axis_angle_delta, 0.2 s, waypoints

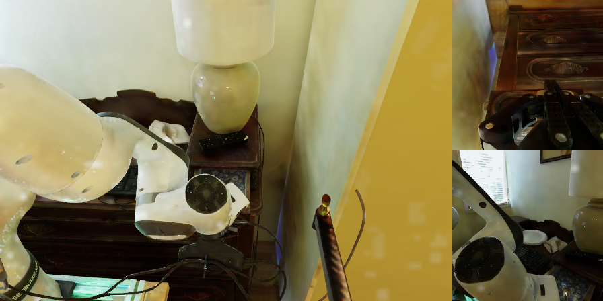R 414 188 52, -2 42 -91, -100 0 2, 0. Camera 479 -302 736, -5 78 -63, 100 7 0

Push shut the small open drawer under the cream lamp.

position: 0.8 0.4 -0.2; rotation: 0.70 -0.66 0.28 2.0; gripper: 0.0
